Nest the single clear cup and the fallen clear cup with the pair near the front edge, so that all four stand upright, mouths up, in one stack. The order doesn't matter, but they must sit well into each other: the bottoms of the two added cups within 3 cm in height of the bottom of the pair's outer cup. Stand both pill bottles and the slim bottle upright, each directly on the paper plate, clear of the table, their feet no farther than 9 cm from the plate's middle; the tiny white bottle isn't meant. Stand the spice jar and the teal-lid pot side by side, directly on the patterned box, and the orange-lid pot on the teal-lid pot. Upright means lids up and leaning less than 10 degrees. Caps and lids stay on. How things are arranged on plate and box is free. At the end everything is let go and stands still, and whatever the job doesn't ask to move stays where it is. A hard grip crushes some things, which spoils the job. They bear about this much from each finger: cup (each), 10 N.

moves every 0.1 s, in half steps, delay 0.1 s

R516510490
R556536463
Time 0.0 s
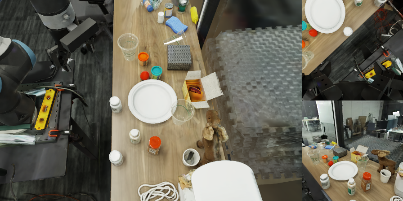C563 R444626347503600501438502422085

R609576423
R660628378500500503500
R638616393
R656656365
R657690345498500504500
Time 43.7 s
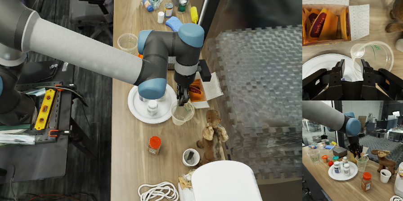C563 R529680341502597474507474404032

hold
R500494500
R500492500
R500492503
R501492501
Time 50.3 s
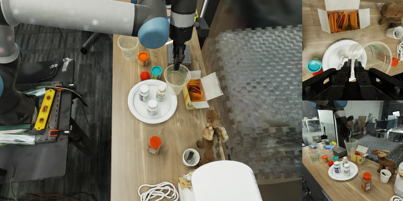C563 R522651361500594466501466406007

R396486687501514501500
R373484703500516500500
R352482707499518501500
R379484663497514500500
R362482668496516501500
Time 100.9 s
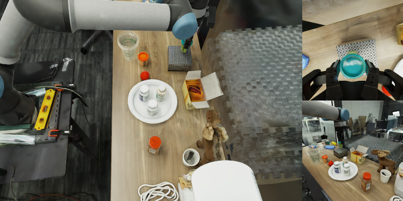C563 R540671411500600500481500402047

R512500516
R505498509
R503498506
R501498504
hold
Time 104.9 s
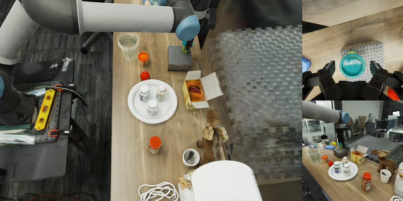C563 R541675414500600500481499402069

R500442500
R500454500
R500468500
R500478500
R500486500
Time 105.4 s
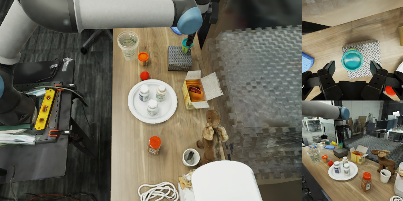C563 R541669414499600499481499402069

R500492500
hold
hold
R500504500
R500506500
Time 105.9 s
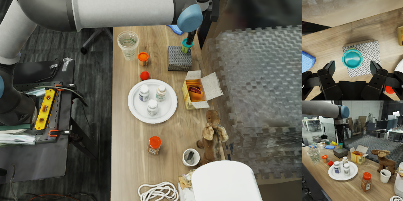C563 R542667414500600500481500402069

R500506500
R499506501
R499506501
R499504501
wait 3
R494504500
R478508494503504503500
R451516489503508506500
R420522480504514507500
R388528472504520510500
R357536465505524511500
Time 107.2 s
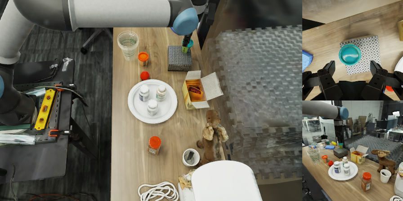C563 R536670413498600500479500402069

R331542462505528511500
R316546460505530514500
R309548461505530514500
R316546463504528513500
R337542468504524510500
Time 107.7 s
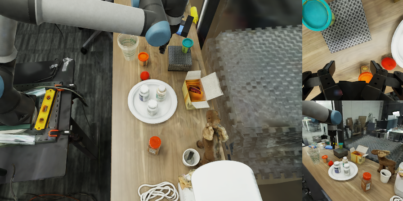C563 R512677407491600504465500406069

R373532474503518509500
R416520484501512504500
R452510490501506501500
R476502495
R490498498
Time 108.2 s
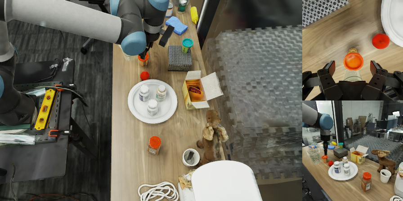C563 R494682404487599506457500410069

R496496498
R499496499
R501496499
R501496499
hold
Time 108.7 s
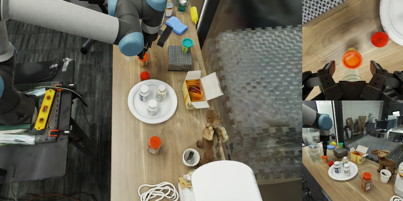C563 R493682404488599506457500410069

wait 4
R497522503
R493564507
R487584510
R487578510
R488558508
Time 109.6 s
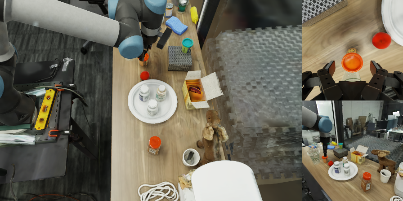C563 R492686404488599506457500410069

R491536505
R494522506
R497512503
R499506501
hold
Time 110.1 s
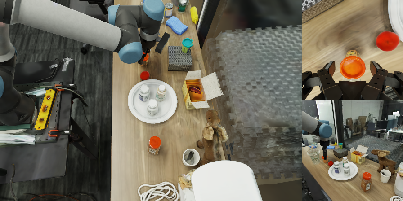C563 R491692405488599506457500410069

R500496500
R500494500
R500494500
R501494499
R503494500
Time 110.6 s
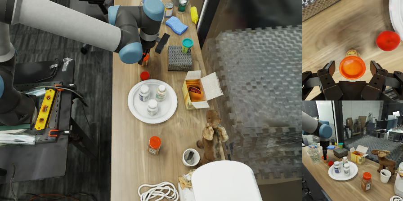C563 R491693405487599506457500410069

R503494500
R503494500
R503496500
hold
hold
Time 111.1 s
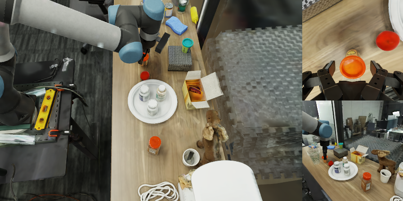C563 R491692405488599506457500410069

hold
hold
R500500500500500500460
R500500500500500500460
R500500500500500500460
hold
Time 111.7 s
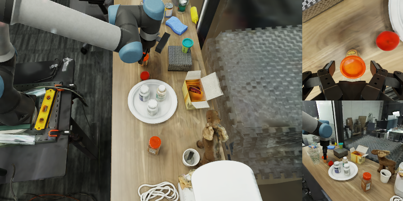C563 R491692405488599506457500410069

R500500500500500500460
R500502500500500500460
R500502500500500500460
R500502500500500500460
hold
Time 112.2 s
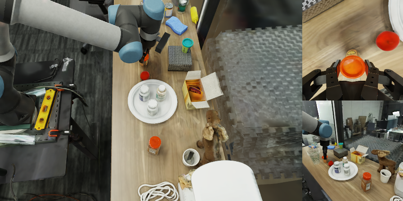C563 R491692405488599506457500410047

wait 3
R504462496
R510422493
R516382490
R522354488
R524340488
R526334486
R519370488
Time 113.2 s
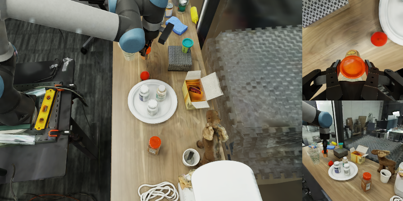C563 R494676404487599506457500410047

R512408492
R506446494
R504470496
R503484497
R503490497
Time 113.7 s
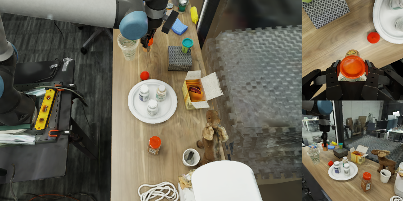C563 R496663403487599506457500410047

R500492497
R500496497
hold
hold
hold
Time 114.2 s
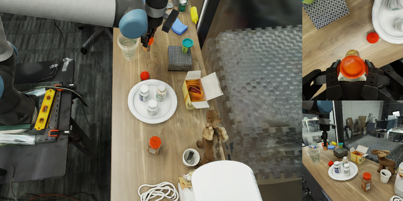C563 R496662402488599506457500410047

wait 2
R508500503500502500490
R532496508500510500490
R568488516500520500490
R607480525500530500490
R641476535499542501490
R665476539499550501490
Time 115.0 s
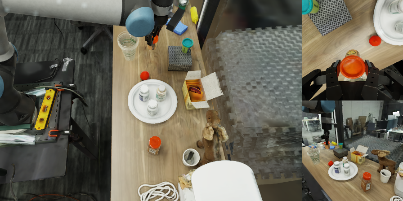C563 R503660404489599507451500413047

R677478544500556503490
R676484545501558501490
R666490544501556501490
R645498539501552501490
R618502534501544501490
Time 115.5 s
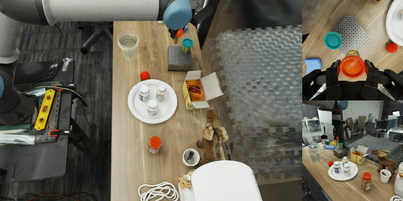C563 R526656409491599509431500428047

R586506526501534501490
R553508518501522501490
R531508512500514503490
R515508507500508503490
R506508506
